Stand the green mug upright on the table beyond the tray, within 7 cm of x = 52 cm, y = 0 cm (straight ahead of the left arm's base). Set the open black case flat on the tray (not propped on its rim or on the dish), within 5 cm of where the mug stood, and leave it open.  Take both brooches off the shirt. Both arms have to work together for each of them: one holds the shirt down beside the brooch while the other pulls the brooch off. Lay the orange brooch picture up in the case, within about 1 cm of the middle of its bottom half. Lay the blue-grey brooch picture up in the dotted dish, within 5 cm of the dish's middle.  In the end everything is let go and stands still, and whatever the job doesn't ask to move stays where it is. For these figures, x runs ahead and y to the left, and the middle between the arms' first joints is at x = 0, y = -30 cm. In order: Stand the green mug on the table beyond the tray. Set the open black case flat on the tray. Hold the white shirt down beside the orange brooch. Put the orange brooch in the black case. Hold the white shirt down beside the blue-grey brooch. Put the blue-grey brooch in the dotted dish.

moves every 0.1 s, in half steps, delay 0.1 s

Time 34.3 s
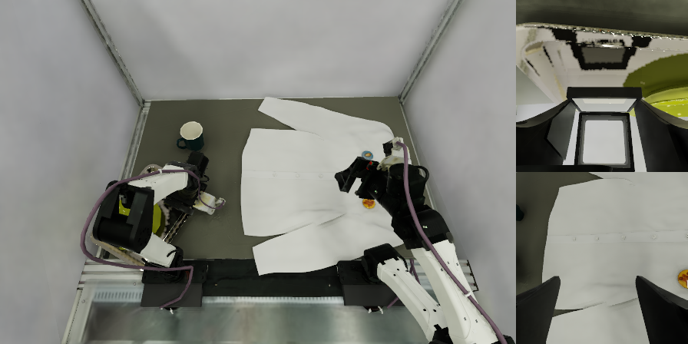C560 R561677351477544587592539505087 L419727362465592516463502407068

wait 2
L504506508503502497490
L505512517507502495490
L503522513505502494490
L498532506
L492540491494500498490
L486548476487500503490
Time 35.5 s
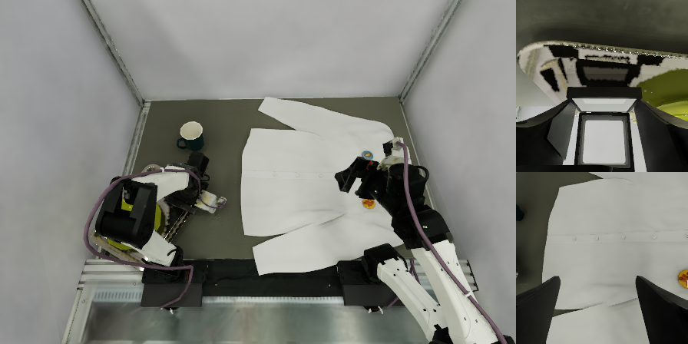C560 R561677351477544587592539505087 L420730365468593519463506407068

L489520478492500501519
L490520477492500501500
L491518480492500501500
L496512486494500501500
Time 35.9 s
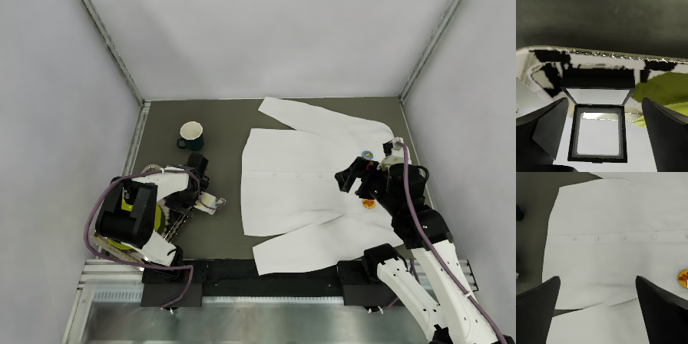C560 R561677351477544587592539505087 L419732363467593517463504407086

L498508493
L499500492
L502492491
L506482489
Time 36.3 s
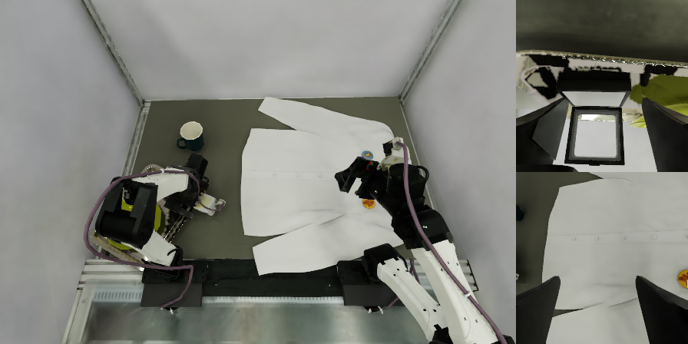C560 R561677351477544587592539505087 L419732363467593518463504407086

L512470489
L514458486
L519448487
L521440496
L523436503506496499500
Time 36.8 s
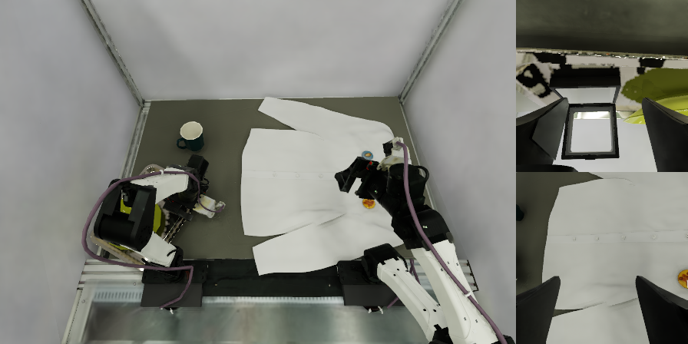C560 R561677351477544587592539505087 L420729360466593514462500408086

L521438499506496499500
L521438496504496498500
L519438495504496498500
L518436497507496498500
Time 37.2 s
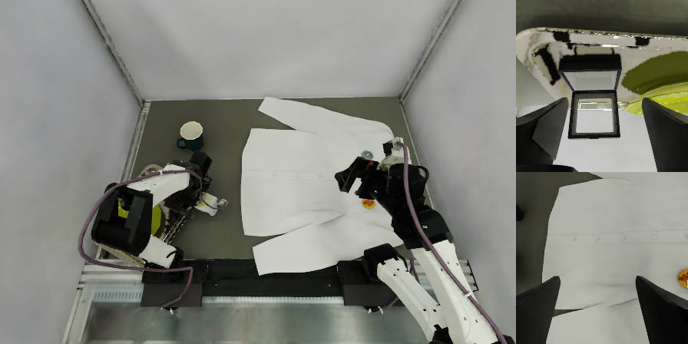C560 R561677351477544587592539505087 L422723359466593514462500408086

L522428495507496498500
L525418492506496499500
L542410490505496497500
L555406486503494493500
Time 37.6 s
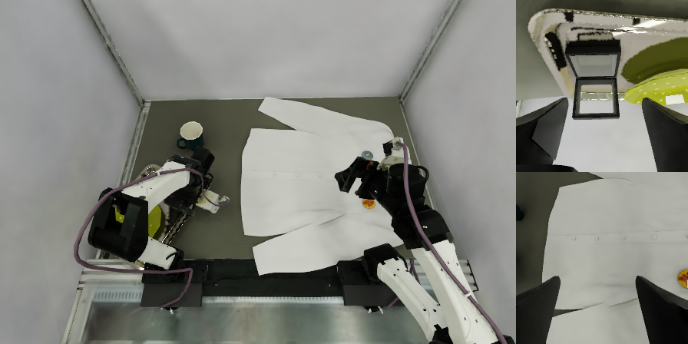C560 R561677351477544587592539505087 L426716360467593515462501408086

L571430483503490487500
L580454480501486480500
L586478480498482477500
L592492482496482476500
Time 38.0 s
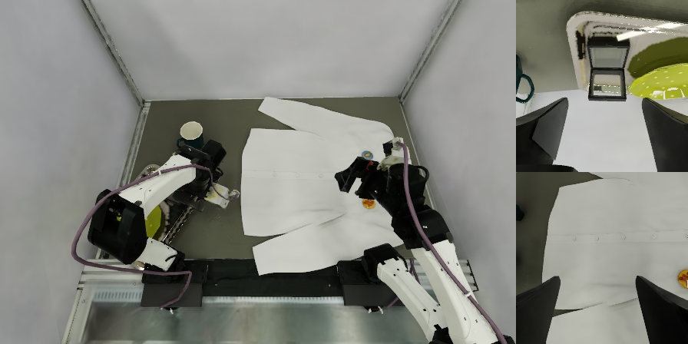C560 R561677351477544587592539505087 L437709359473595516463505407086

L597496486499482473500
L600494488500482472500
L602490492501480470500
L606490496501480470500
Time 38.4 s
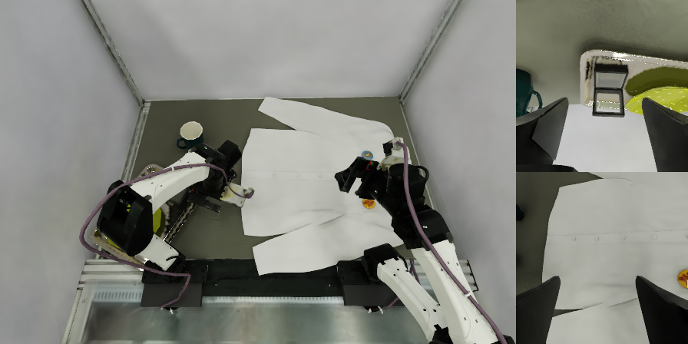C560 R561677351477544587592539505087 L450710357482598513468506405086

L608492497502480468500
L609492496502482468500
L612492498504482467500
L617490502505482465500
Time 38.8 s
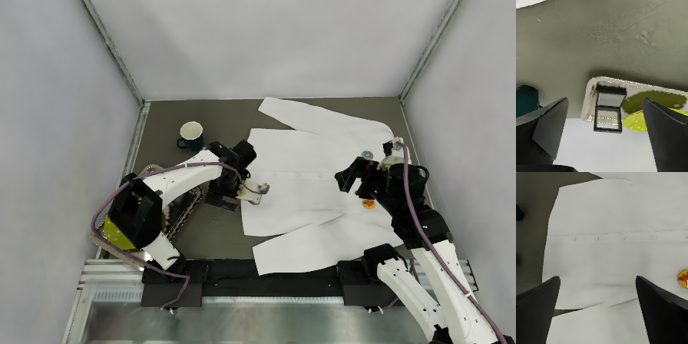C560 R561677351477544587592539505087 L463712356491599510475507404086

L618490503503482464500
L620490505503482464500
L621490503503482464495
L622488502503482464495
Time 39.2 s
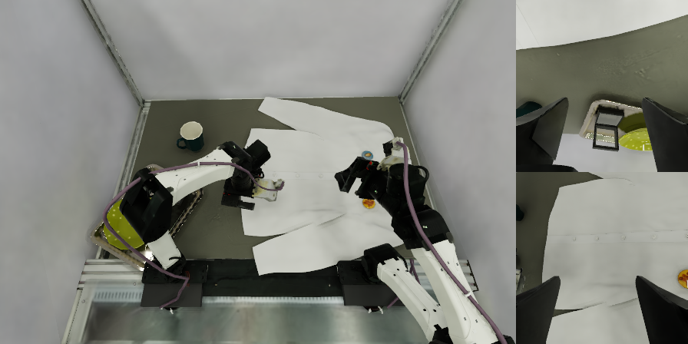C560 R561677351477544587592539505087 L477714356501600510482510402085

R509512505490502500495 L624488500503484461495
R521526509480504499495 L625486501503484461500
R534544515466506498489 L626486504503484461500
R543556517456504497492 L630484505503484461500
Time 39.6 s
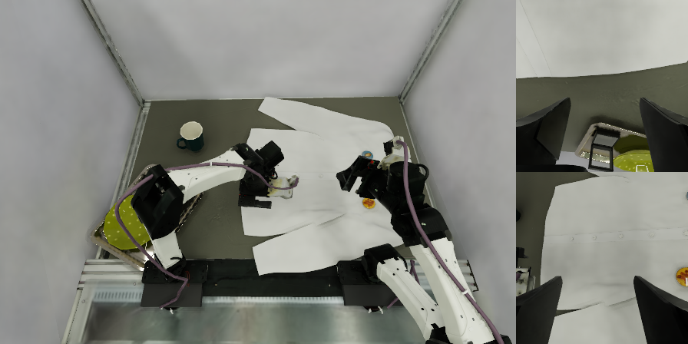C560 R564681353481550584592539498080 L490715355512599510488511401080

R543558514452502499485 L631484504503484461500
R540560512450498501490 L632482502502484460500
R538558507450498501479 L632480502503484458500
R538556507450498501485 L632480502503484458500
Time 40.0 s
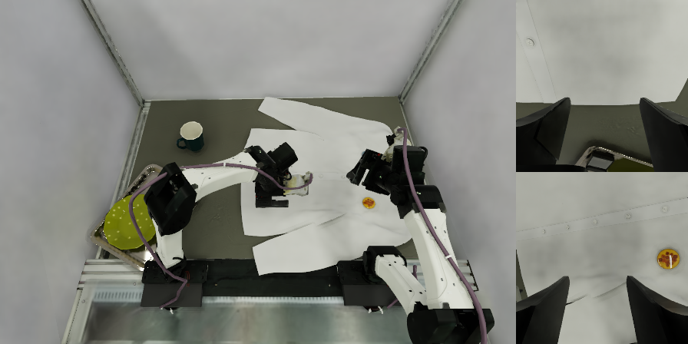C560 R573691357486571569592536482062 L504718355523597511495512401080

R539554509452498499475 L634478503503484458500
R542554508452500499484 L637476503503486458500
R545552508452502499474 L640476503501486457495
R548554508449504500484 L638474501501486457495
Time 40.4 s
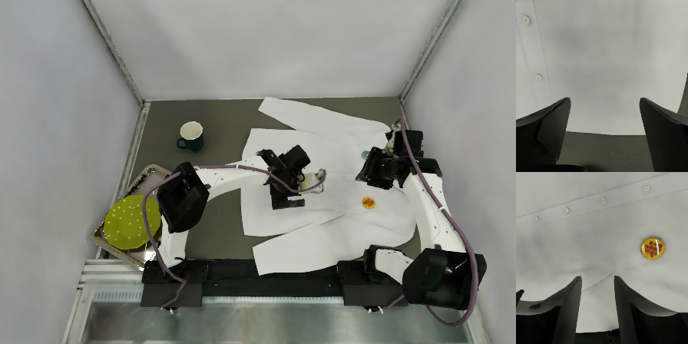C560 R580702361488587548591529471032 L518720355533594513503513401079

R549556506449504500476 L638472501501486457500
R552556503447506498486 L639470500503486456500
R554558500446506497482 L639468500503486456500
R555556499444506496492 L641466498503486456500
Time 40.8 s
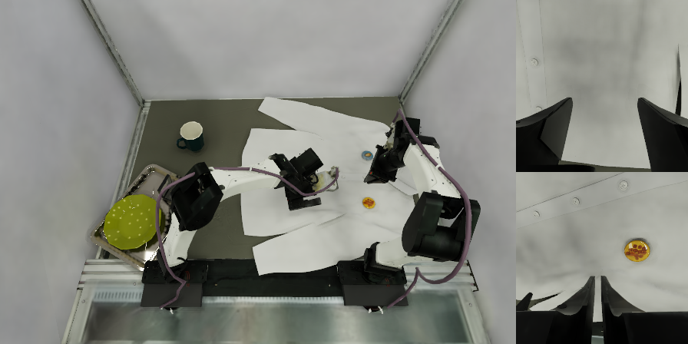C560 R587711365488596526589522461002 L532723355542589515510512401076

R557556497443506495500 L642464500503486456500
R555554493441506496500 L642462500501486454500
R551554488443508495500 L641460501501488454500
R545556483444508496500 L641460501502488453500
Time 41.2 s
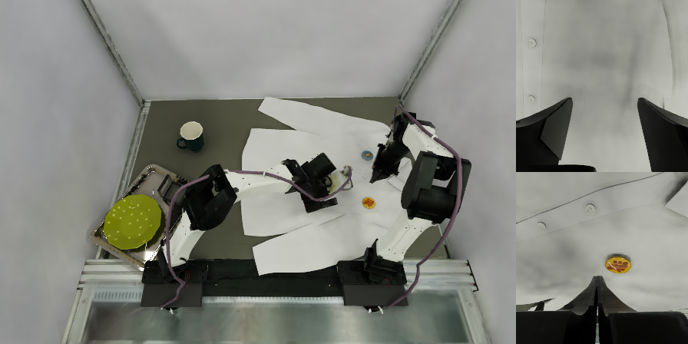C560 R595722370490599502588510454000 L546725354552584517517510402076

R530562473457504496500 L642458500504488454500
R518568468470502499500 L642456497504486454500
R508562465480502499500 L642454497504486454500
R507558469486502499500 L638452499504486454500
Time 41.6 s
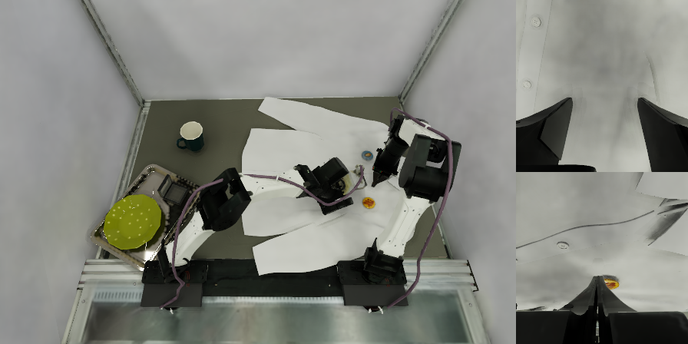C560 R599733370490599489588503452000 L561728354561577519522507403076

R504542473488502498500 L635450502504484454500
R505526475488502498500 L634450503504484454500
R505512475490502500500 L633452505504484454500
R503512474490502500500 L628456501503486456500
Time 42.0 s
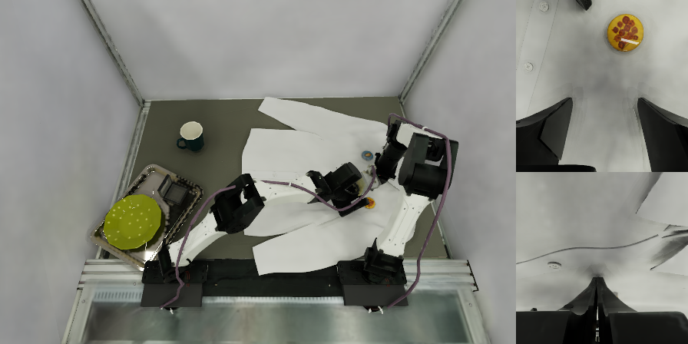C560 R599736370490599488587503452000 L576730354569569523528504404076

R503512474490502500500 L601452500503488461500
R505512475490502500500 L581462502502490468500
R503512474490500500500 L566468505503492474500
R505512475490500500500 L566468507505494475500
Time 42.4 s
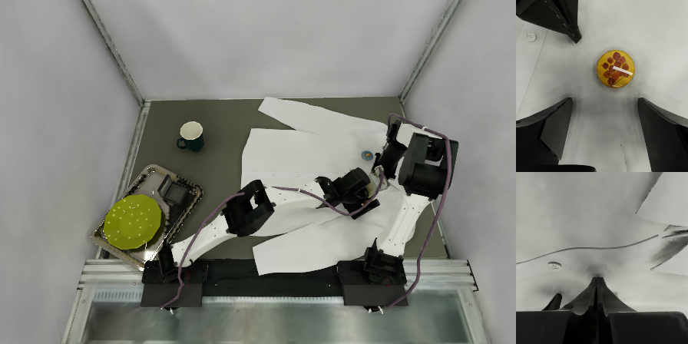C560 R599736370490599488587503452000 L585734354573564524531501405076

R505512475490502500500 L560472505505496478500
R503512474490502500500 L548470501505496481500
R503512474490502500500 L538478497504496485500
R503512474490502500500 L532484495503496487500
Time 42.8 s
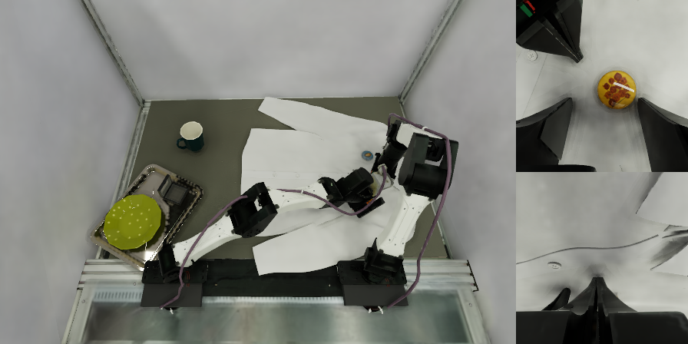C560 R599736370490599488587503452000 L589734356575561525532500405076

R503512474490502500500 L531490494502498488500
R505512475490502500500 L529496493503498490500
R505512475490502500500 L528500491502498491500
R503512474490502500500 L525506492502498494500
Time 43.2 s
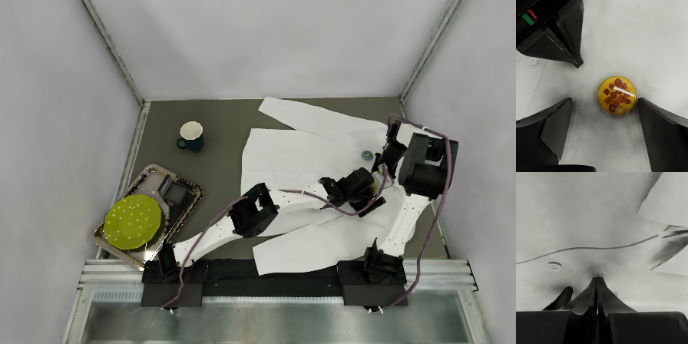C560 R599736370490599488587503452000 L591734356576559526532500405076

R503512477490502500500 L522508492
R505512475490502500500 L519508490
R505512475490500500500 L514508489
R503512474490500500500 L513508487
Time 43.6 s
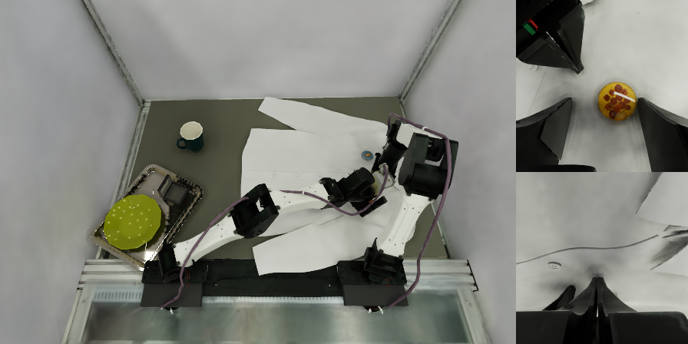C560 R599736370490599488587503452000 L592734357577558526532500405076

R503512474490502500500 L513508487
R503512474490502500500 L513508487
R505512475490502500500 L510508488
R505512475490502500500 L507508488
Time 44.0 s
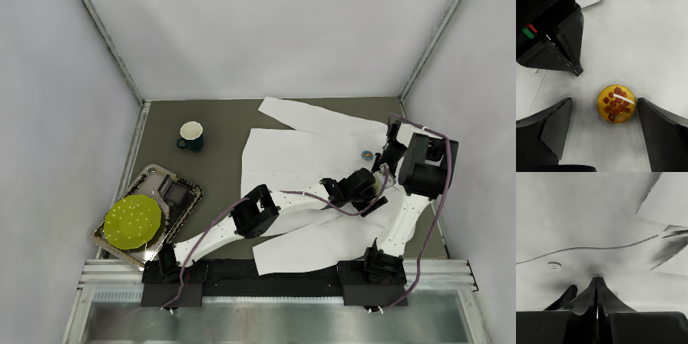C560 R599736370490599488587503452000 L593734357578557527533501406076

R502512476490502500500 L504508488
R505512475490502500500 L503508490
R505512475490502500500 L500508490
R505512475490500500500 L499508492
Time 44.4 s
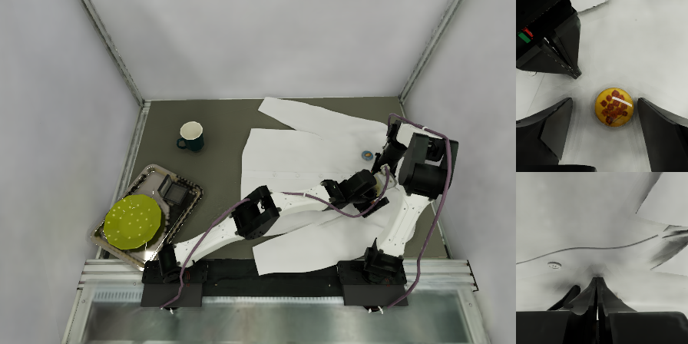C560 R599736370490599488587503452000 L593734356578556529534501406076

R503512474490500500500 L498508493
R503512474490502500500 L498508493
R505512475490502500500 L497508495
R505512475488502498500 L497508495
R503512474490502500500 L497508495
R503512474490502500500 L498506496
R503512474490500500500 L498506496
R503512474490500500500 L498506496
R505512475490502500500 L498506496
R505512475490502500500 L498506496
R503512474490502500500 L498506496
R502512476490502500500 L501506486
R502512476490502500500 L505506475
R505512475490502500500 L505506478499500502460
R505512475490500500500 L504506480499502502460
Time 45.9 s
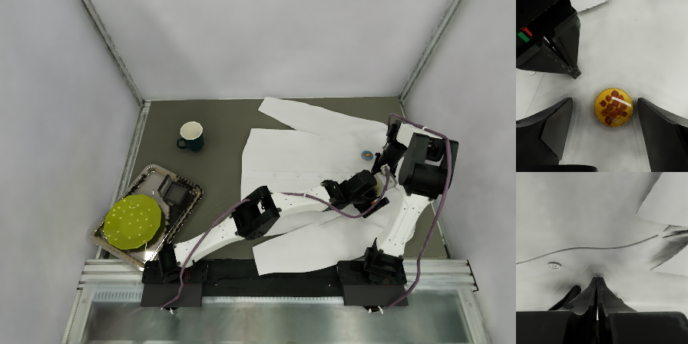C560 R599736370490599488587503452000 L594734355578556529534500406064

R505512475490500500500 L501506486499502502460
R502512478490500500500 L496506499497500503460
R502512478491500498500 L494506501497500503460
R502512478491502498500 L494506501497500503460
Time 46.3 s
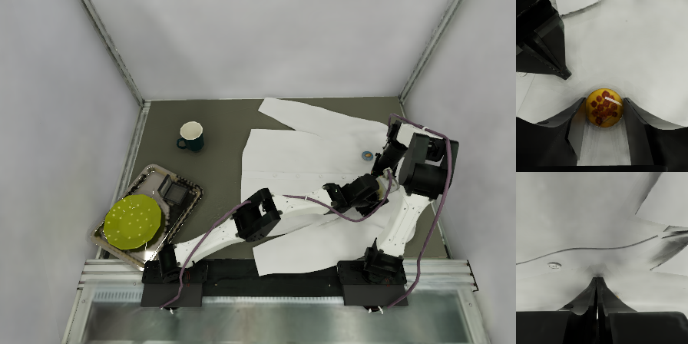C560 R599736369490599487587502451000 L595734353578556529534501406042

R502512478491502498500 L496486505499500502490
R502512478491500498500 L495464509500498500490
R502512478491500498500 L489434507
R502510478491500498500 L482406503
R502510478491500498500 L485408503
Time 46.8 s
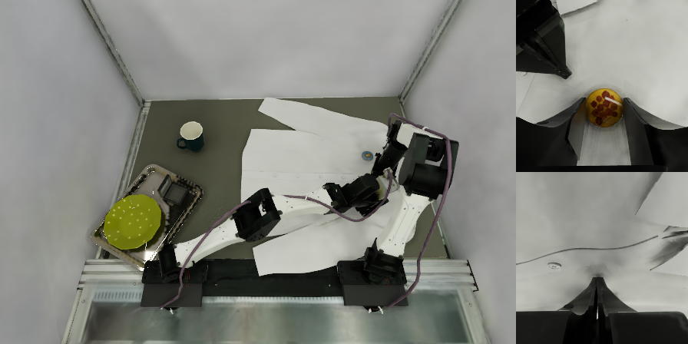C560 R599736369490599487587502451000 L594734353577557529534501406042

R502510478491500498500 L486408504
R505512481491500498500 L489410507
R505510481491500498500 L493414515503498493490
R505510481491500498500 L499412520506496489490
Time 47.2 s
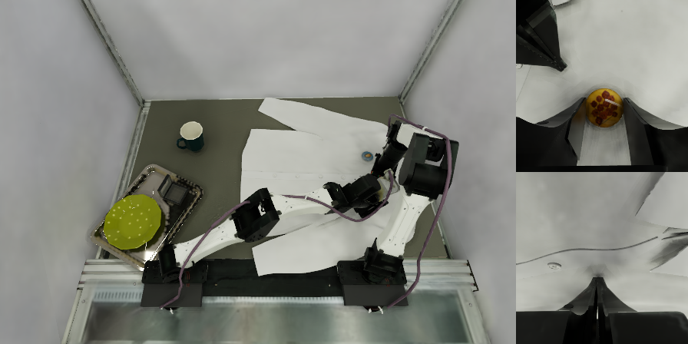C560 R599736369490599487587503451000 L592734351574562526533500406042

R505510481491500498500 L505408522507496485490
R505512481491500498500 L509408518507498485490
R504510483491500498500 L509412518507498485490
R505510481491500498500 L513418519508498484490
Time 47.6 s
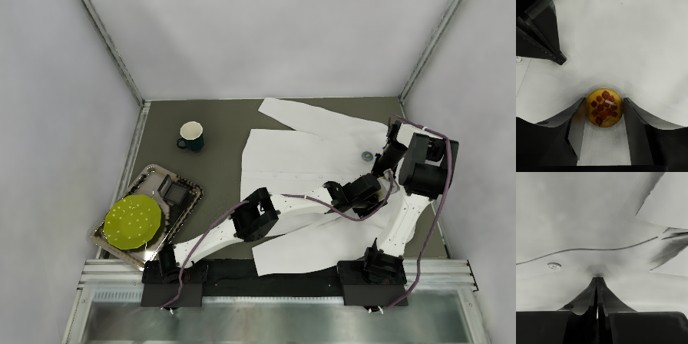C560 R599736369490599487587503451000 L591731350573563526533500406042

R505512481491500498500 L516432518508498484490
R505512481491500498500 L513456516506498487490
R505510481491500498500 L511482514505498491490
R505510481491500498500 L507500513
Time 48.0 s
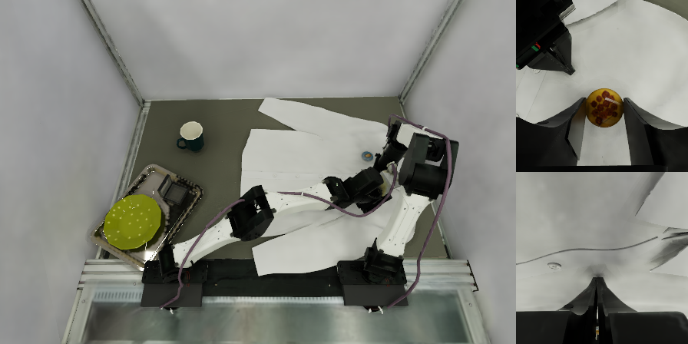C560 R599736369490599487587503451000 L592722351577557527533500406042

R505510481491500498500 L504508508
R505510481491500498500 L503510505
R505510481491500498500 L503512500
R505510481491500498500 L500516497
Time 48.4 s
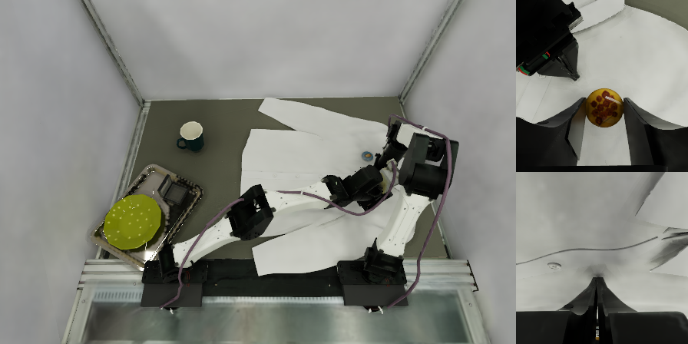C560 R599736369490599487587503451000 L593721353578555528533500406042

R504510483491500498500 L500516497
R505510481491500498500 L500516497
R505510481491500498500 L498518496
R505510481491500498500 L497516497
R505512481491500498500 L497516497
R505510481491500498500 L497516497
R505510481491500498500 L497516497
R505510481491500498500 L497516497
R505510481491500498500 L498514499
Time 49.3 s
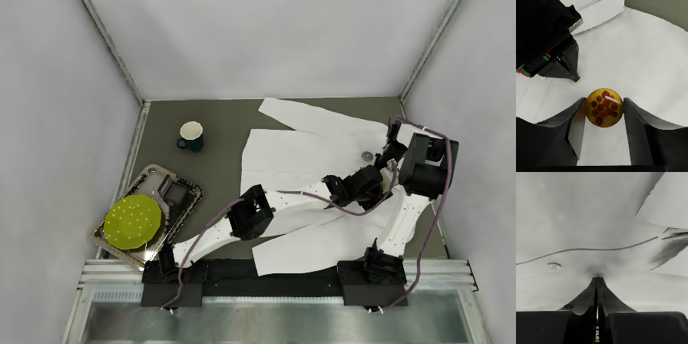C560 R599736369490599487587503451000 L593721353578555528533501406042

R505512481491500498500 L500512497
R505510481491500498500 L500510497
R505510481491500498500 L500506500
R505510481491500498500
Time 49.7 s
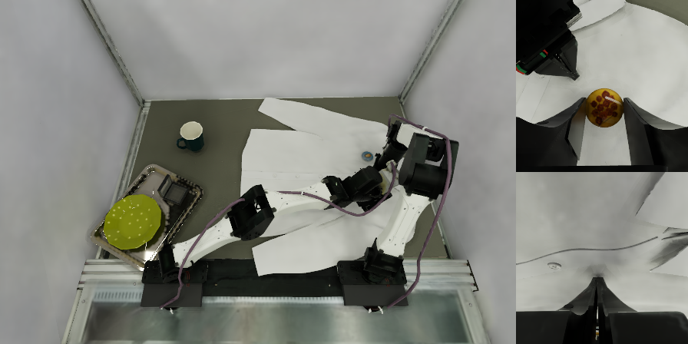C560 R599736369490599487587503451000 L593722353578556528533501406042

R505512481491500498500
R505512481491500498500
R505510481491500498500
R505510481491500498500 L501496498
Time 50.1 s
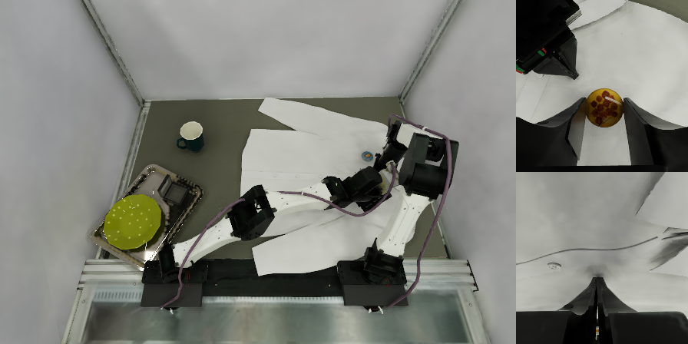C560 R599736369490599487587503451000 L593723353578556528533501406042

R505510481491500498500 L501496498
R505510481491500498500 L489484494
R505510481491500498500 L478472490
R505510481491500498500 L459450484
R505510481491500498500 L448406481
R505510481491500498500 L449354487505498484490
R505512481491500498500 L477342494507498475490
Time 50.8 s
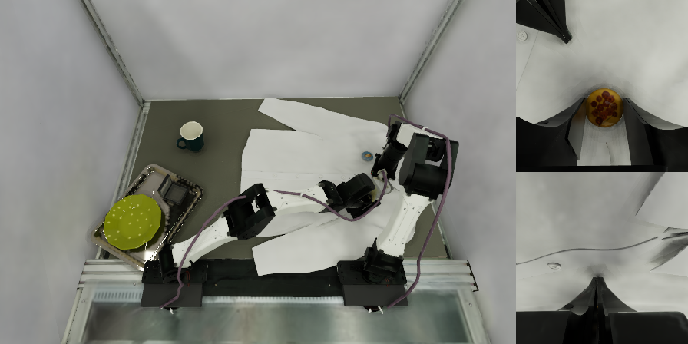C560 R599736369490599487587503451000 L582729349571566526533501406042

R505510481491500498500 L474352497509494474490
R505510481491500498500 L455396502506484479490
R505510481491500498500 L423440499503476490490
R505510481491500498500 L412450503503468490490
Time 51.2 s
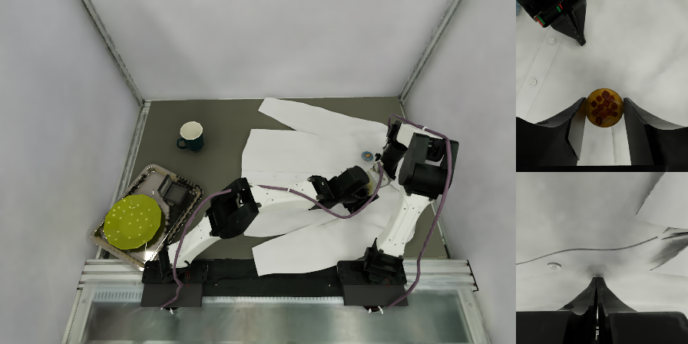C560 R599736369490599487587503451000 L575718348573562530537502407042

R505510481491500498500 L417440510505464484490
R505510481491500498500 L420430513506460479490
R505510481491500498500 L422428517508460478490
R504500483491500498500 L421432515506458479490
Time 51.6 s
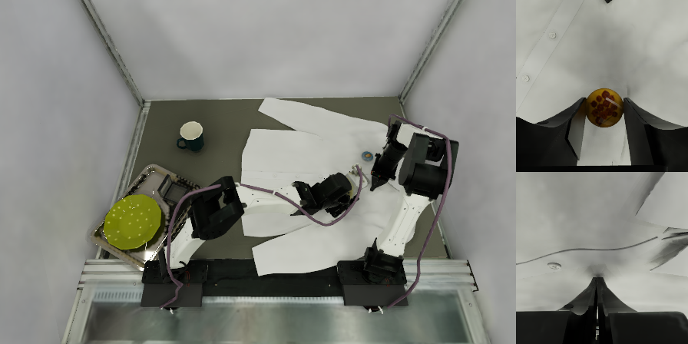C560 R599736369490599487587503451000 L559718349566562543551505414042

R504488483491500498500 L418440516505458481490
R504468483491500498500 L415448513507458482490
R504450483491500498500 L412452513505458484490
R504432488494500498500 L410456512505458484490
